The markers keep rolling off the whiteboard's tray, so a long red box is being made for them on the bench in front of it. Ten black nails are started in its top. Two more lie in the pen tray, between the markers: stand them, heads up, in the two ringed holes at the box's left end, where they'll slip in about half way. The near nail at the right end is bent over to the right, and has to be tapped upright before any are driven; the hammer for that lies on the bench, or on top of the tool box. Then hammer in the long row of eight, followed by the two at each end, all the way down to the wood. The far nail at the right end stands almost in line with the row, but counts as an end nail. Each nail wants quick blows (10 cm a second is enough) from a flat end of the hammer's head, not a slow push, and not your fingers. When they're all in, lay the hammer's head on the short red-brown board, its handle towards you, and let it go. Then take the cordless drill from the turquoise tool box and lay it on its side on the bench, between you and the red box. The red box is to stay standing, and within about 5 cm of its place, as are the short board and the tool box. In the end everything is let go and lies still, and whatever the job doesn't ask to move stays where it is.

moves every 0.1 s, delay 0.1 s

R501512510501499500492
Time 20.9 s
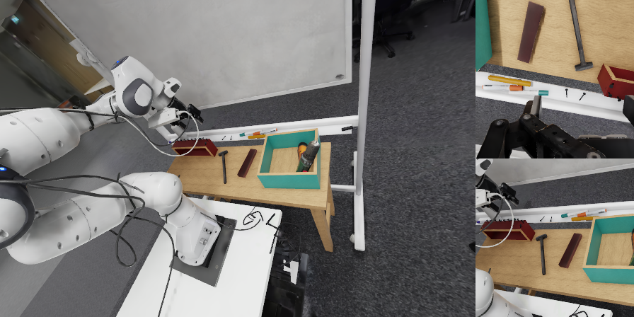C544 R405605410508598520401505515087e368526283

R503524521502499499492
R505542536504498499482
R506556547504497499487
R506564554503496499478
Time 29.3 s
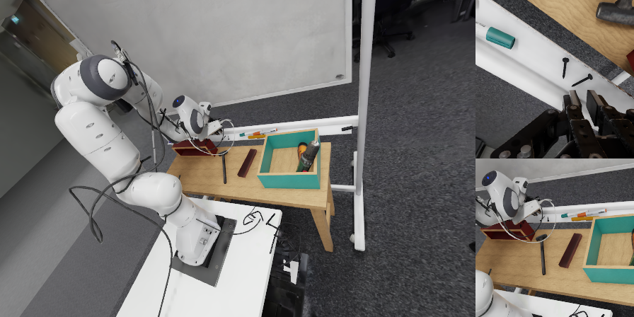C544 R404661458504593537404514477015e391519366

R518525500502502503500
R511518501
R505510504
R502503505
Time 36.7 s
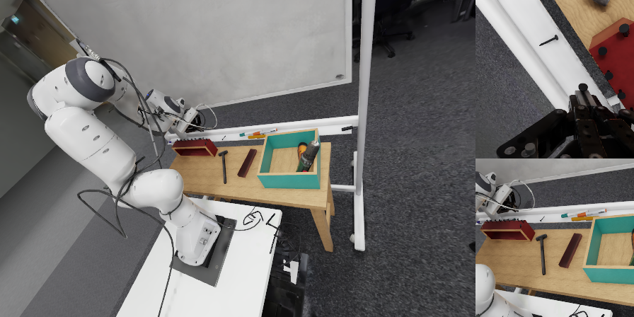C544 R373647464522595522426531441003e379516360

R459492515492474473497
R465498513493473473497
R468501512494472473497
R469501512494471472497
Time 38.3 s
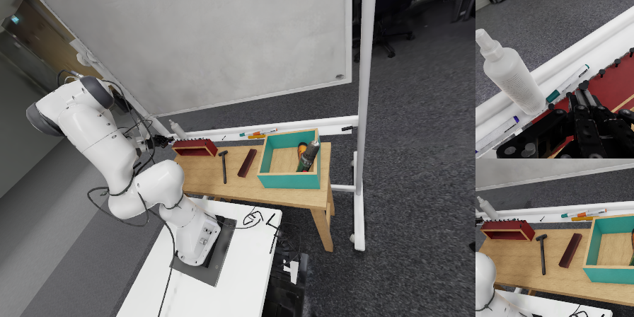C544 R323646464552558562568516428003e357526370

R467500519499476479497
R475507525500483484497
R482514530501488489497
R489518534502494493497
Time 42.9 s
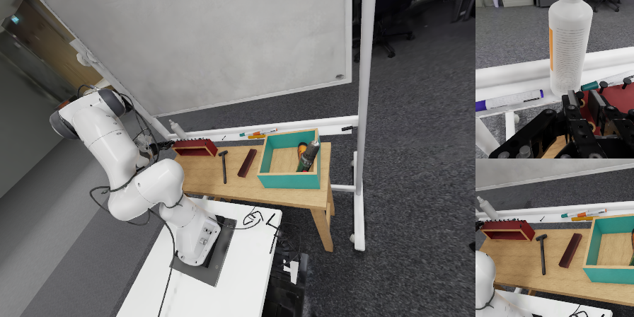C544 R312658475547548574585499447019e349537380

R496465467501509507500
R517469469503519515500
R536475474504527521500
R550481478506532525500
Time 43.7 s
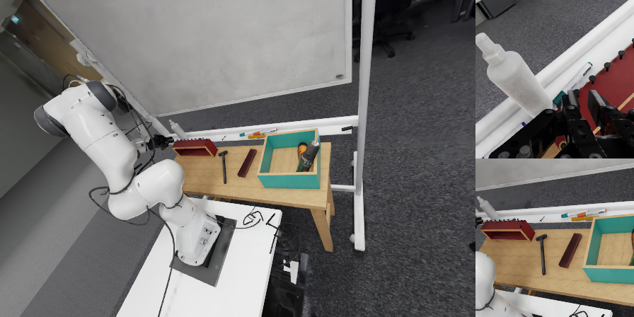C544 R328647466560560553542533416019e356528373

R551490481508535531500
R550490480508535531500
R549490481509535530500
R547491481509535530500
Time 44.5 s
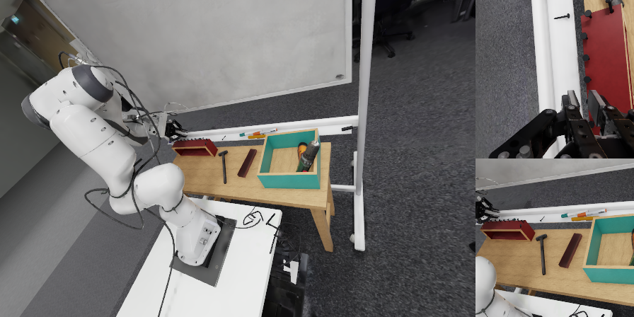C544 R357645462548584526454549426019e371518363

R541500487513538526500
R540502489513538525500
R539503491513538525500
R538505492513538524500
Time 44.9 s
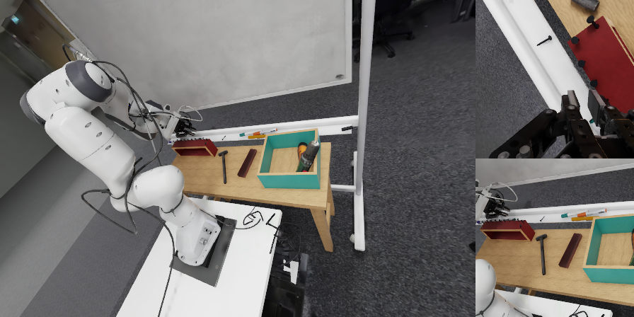C544 R371647460536591520419541457019e376516359

R537506494514539523500
R537507495514540522500
R536508496514540521500
R536509497514540521500
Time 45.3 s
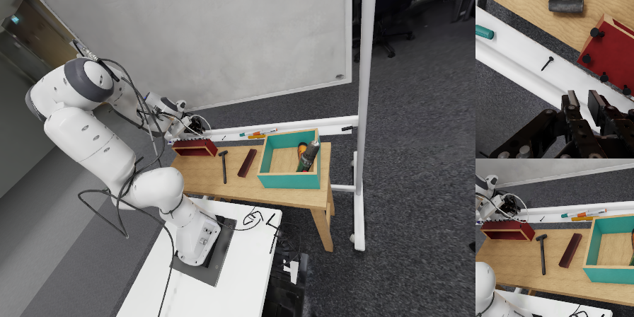C544 R383651460524595520403525499019e380516359

R536510499514540521500
R533514501513536520500
R530518502512533518500
R522527505509524513500
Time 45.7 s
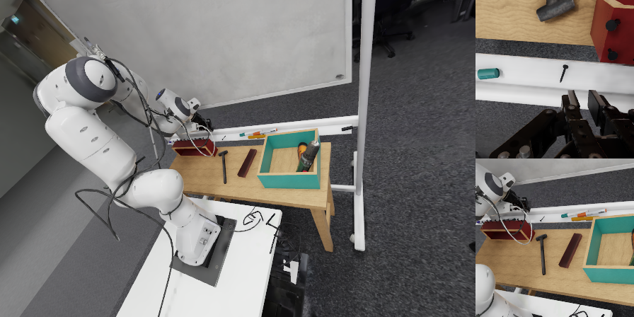C544 R394654460515596524407505537019e384517361

R516536507506517510500
R509538509504510506500
R505538511503505504500
R503525512503503502500
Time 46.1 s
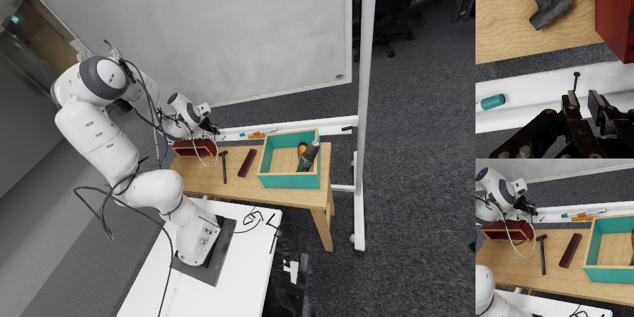C544 R398665460511596525414497550019e386520368

R501513512503501501500
R501503511
R501498509
R501496507
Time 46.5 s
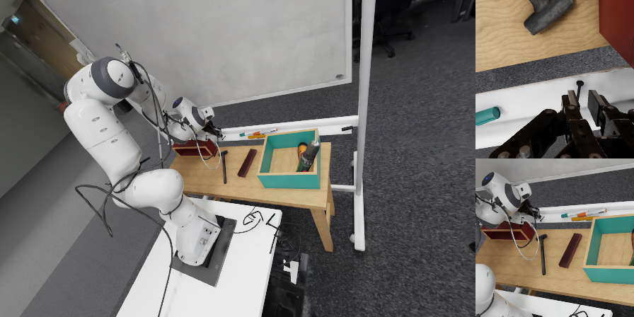C544 R398669462511596526414496551019e386523373

R501497506
R501498504
R500499503
hold
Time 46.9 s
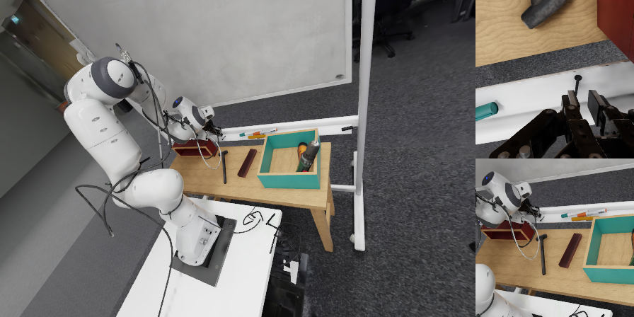C544 R398668463511595528414495551019e386523373

hold
hold
hold
R501508502
R502514504
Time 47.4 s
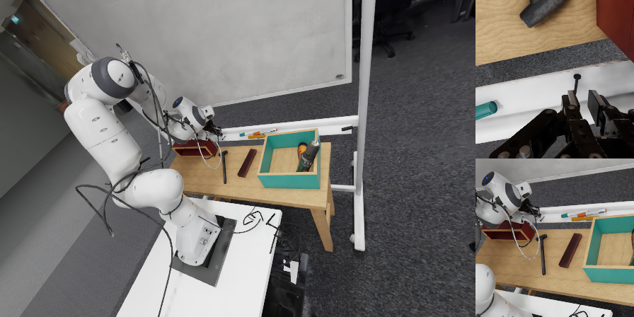C544 R398668463511595528414495551019e386524374

R503520506500500500495
R503523507500500500495
R502521507
R502518507
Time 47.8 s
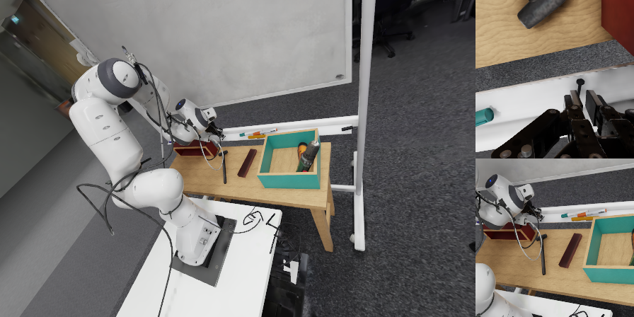C544 R399674464511595528414495551014e386527378

R501511505
R501505504
R501501502
R501499501
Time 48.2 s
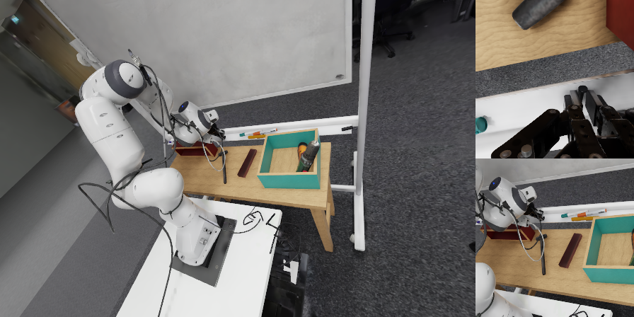C544 R399677465511595528414495551014e386529381

hold
hold
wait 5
R500499500500501500486
R500499500500501500486
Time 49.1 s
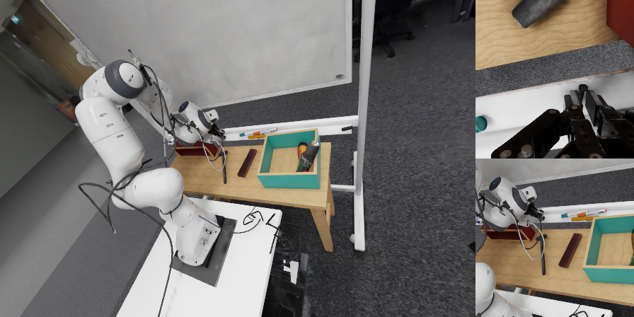C544 R399677466511595528414495551010e386529381

R500499500500500500490
hold
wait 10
R499484498
R498469496
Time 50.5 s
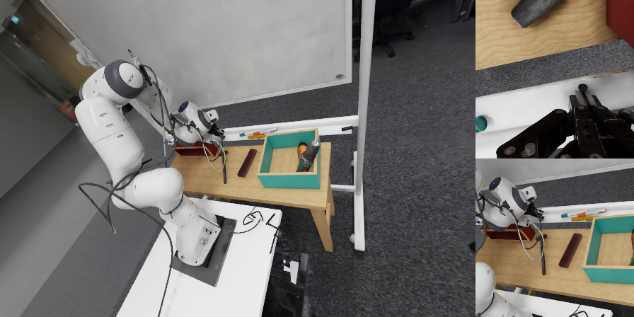C544 R399676466511595528414495551003e386528380

R497452492
R497441486
R492440482497497499497
R487443481496494498497
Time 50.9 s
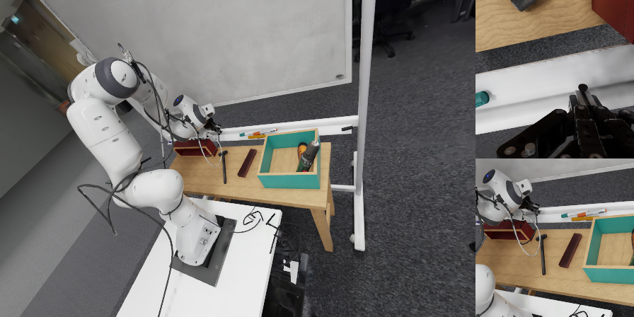C544 R398662468511595530414494550003e386522372

R473456483495487495497
R462467486494481492497
R451480491493474489497
R444489495492469487497
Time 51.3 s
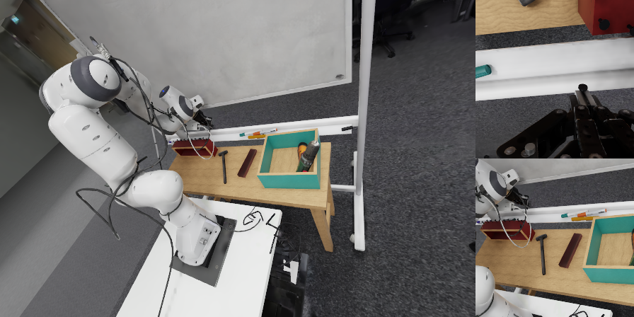C544 R389650466513595529407502536003e383517361

R440493500492466485497
R440494505492465484497
R441494508492465484497
R443494509492465483497
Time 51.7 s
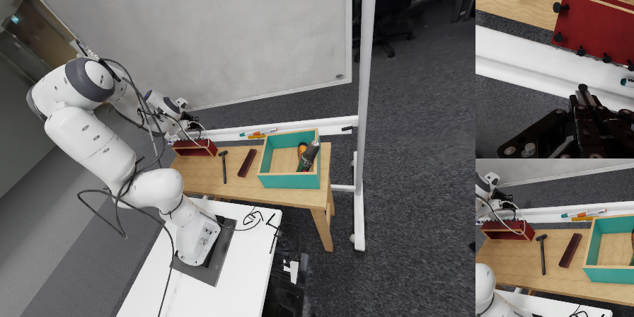C544 R370647466517594528402517501003e379516359

R445497510492465483497
R447499510492465482497
R450502509491466481497
R453503508490467480497
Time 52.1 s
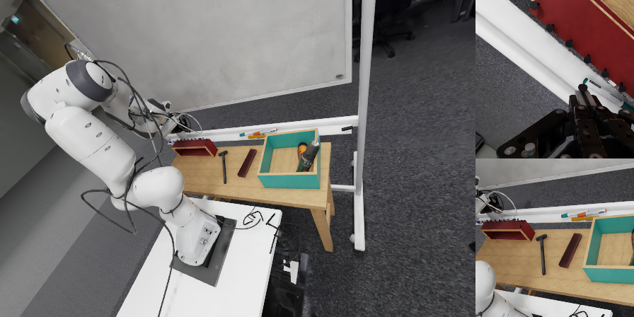C544 R354644467523592530412533466003e375517360

R456504507490468479497
R458504507490468478497
R461505505490468477497
R464505504490469476497
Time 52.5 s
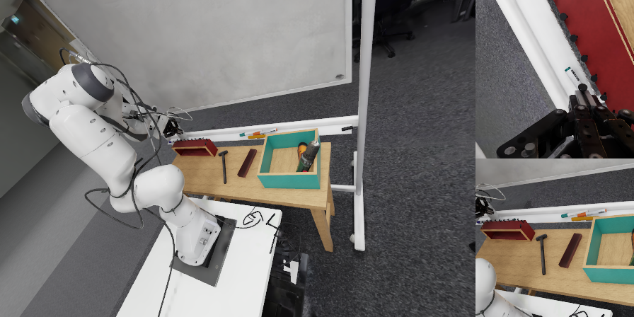C544 R342643468533589532437546437003e371519364

R467506502491470475497
R470506500491471475497
R473506498491472474497
R475506497491472473497
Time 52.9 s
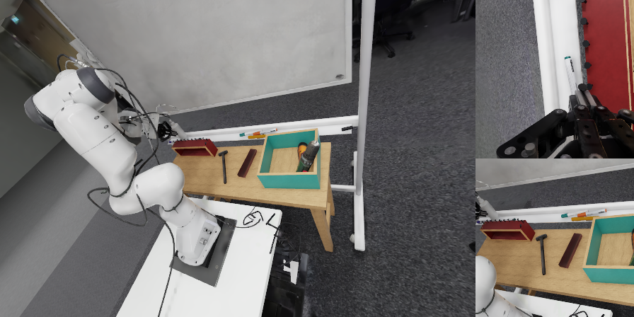C544 R333643467544581538472553420003e366521367

R476506496491472472497
R477506495491472472497
R477506494492473472497
R477506494492473472497
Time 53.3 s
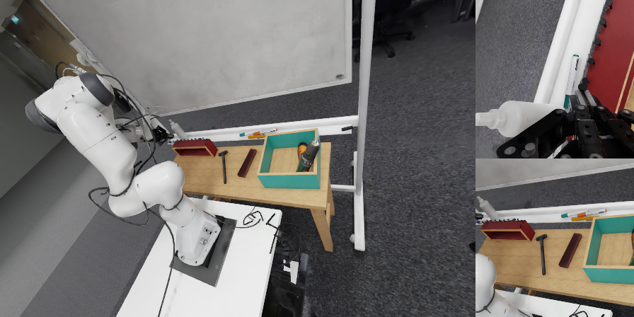C544 R328643465553570547511550414003e361524369

R477506494492473471497
R476506494492473471497
R476506493492473471497
R476506493491473471497
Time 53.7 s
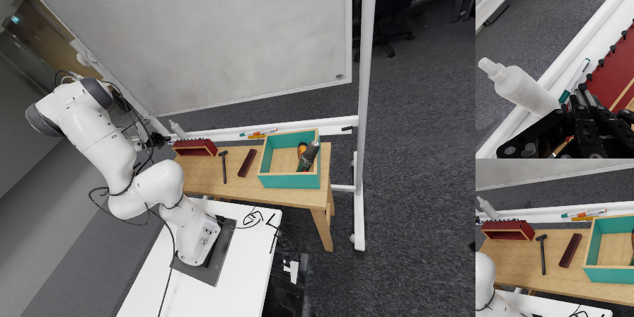C544 R321643464556558559547536420003e356526370

R477506492492473471497
R479506490492473471497
R482509492493476474497
R484512495493479477497
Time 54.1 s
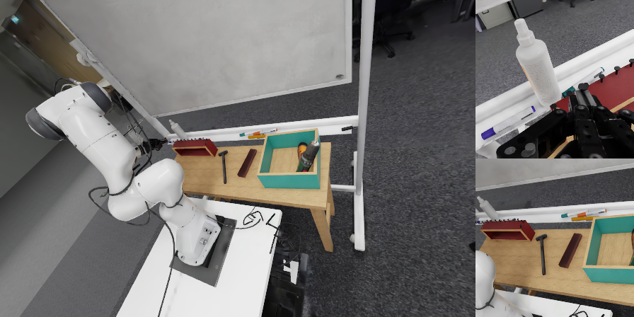C544 R315643463552547571575515435003e352528371

R488518503495485483497
R492523510496490487497
R495527515497495492497
R496530519498498495497
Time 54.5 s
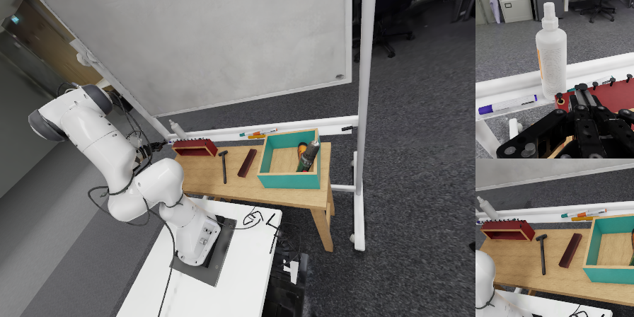C544 R312647464548542577584502446003e350531373

R495524516499499497497
R495518510
R495512505
R495508502
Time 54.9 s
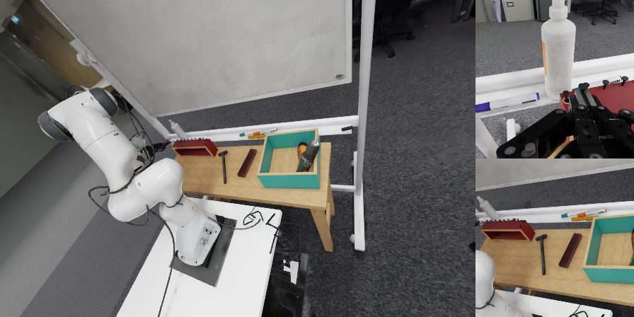C544 R312652468548542577584501446003e348534376

R496506501
R496506500
R497506500
R498505500
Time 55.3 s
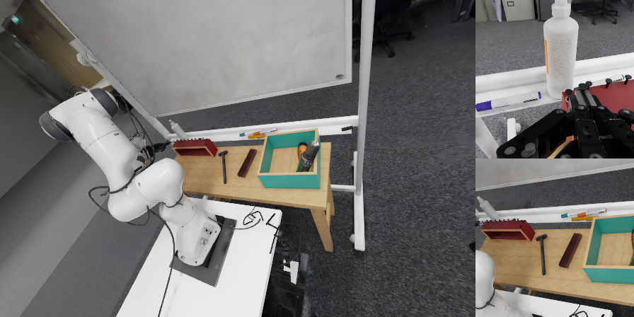C544 R311652468548542577585500447003e348535377

R499502500
hold
hold
hold
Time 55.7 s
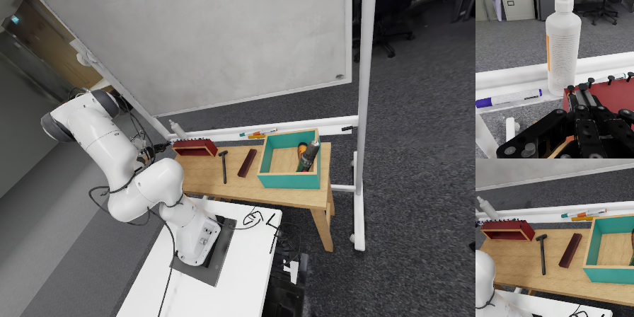C544 R311653468549542577585499447003e347536377

hold
R501499499
R501499498
R501500498
R501499498
R501500498
R501501498
R502503498
R502506498
R502508498
R502511498
R501513498
R501514499
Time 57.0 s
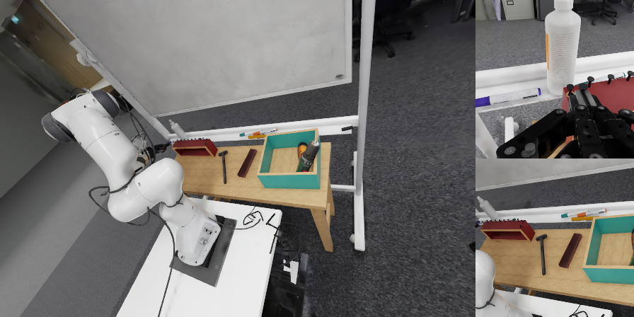C544 R311655468549542576585498447003e346537378

R500515500
R499511501
R499509502
R499508502
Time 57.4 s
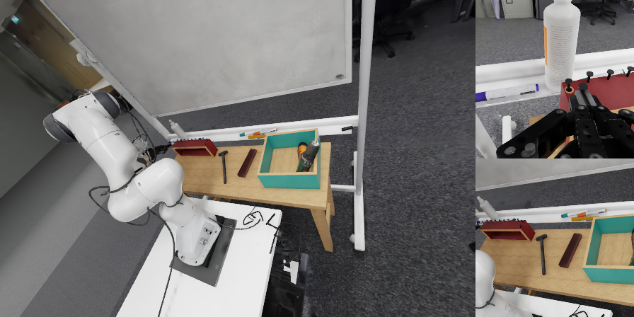C544 R312656468549542576585497447003e346537378

R499508501
R499508501
R499508501
R500507501
R500505501
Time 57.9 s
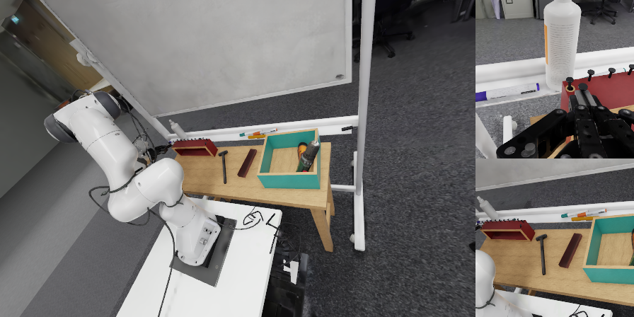C544 R311658468549542576585499447003e345538379

R500502500
hold
R500498501
R500497501
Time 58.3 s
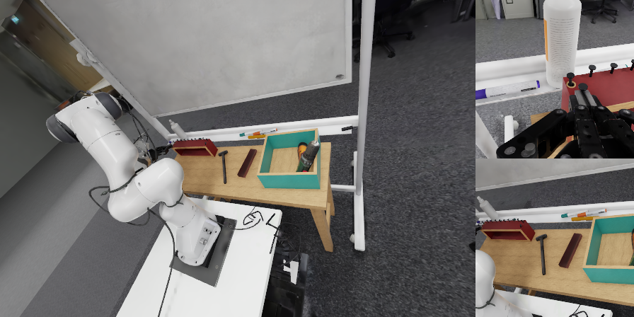C544 R311659468549542576584499446003e345539380

R500497501
R500497501
R500497501
R500497501
R500497500
R500498500
R500498500500500500516
R500498500500500500516
R500498500500500500514
hold
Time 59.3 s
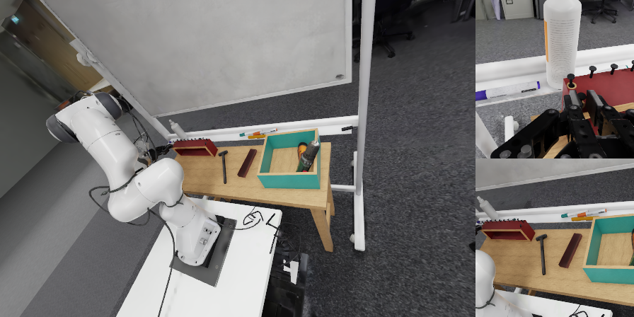C544 R311659468549542576584500446019e345539380

hold
hold
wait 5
R494490488
R487480478
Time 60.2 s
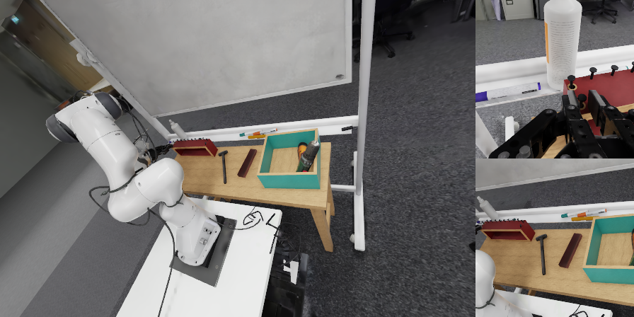C544 R311658468549542577584500446019e345538378

R494475467498505503500
R504474460497511506500
R530483459495521513500
R552493462494529519500
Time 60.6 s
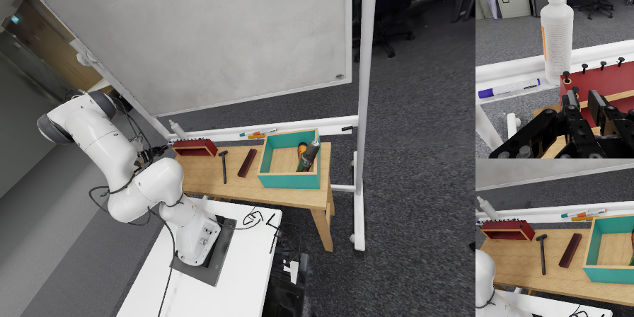C544 R309652459552546572580503440019e347533374

R568502464493535524500
R573508466493537527500
R573509466494538529500
R569509465495538529500
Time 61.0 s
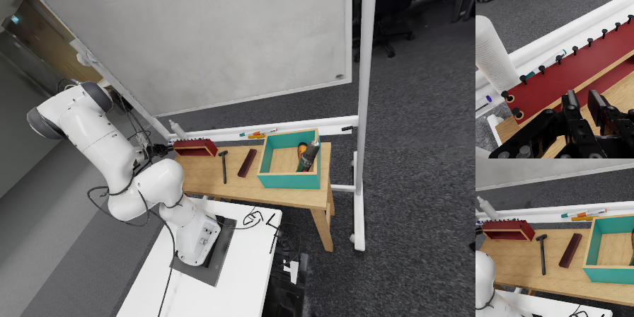C544 R330653450562563546551513415019e356526369

R565508464497539528500
R562506465499539527500
R559506467501540526500
R557505468503541525500
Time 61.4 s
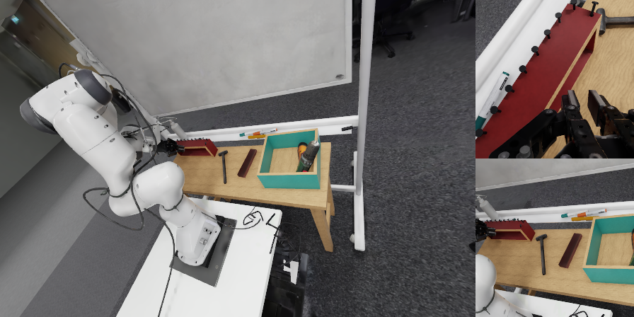C544 R349656441556580520509517402019e366520363

R554504470505542524510
R552504471506542522510
R549503473508543520512
R547503475509543519505
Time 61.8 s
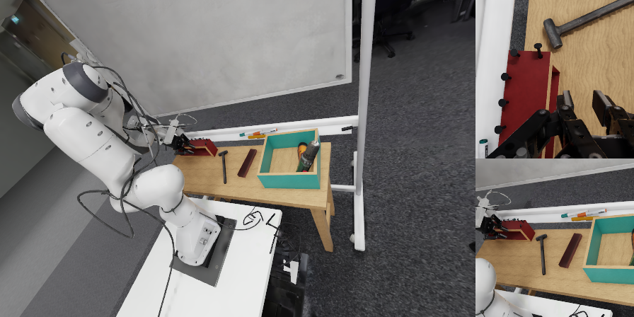C544 R366658434542591501464518409030e374515356

R545503476510544518509
R544502477510544517506
R544502478510544516509
R544502479510545516505
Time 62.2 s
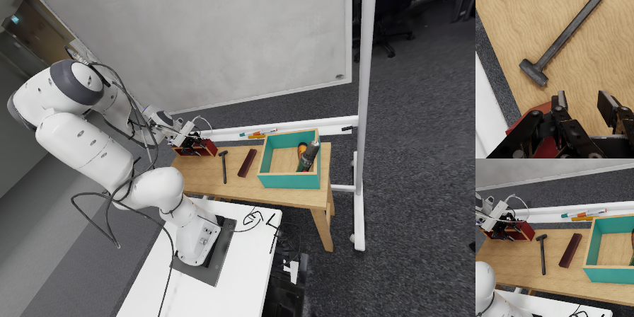C544 R381660427524597494425514435042e378513350

R544502480510544516509
R543502481510543515505
R536510484509535512506
R529519487507528509500
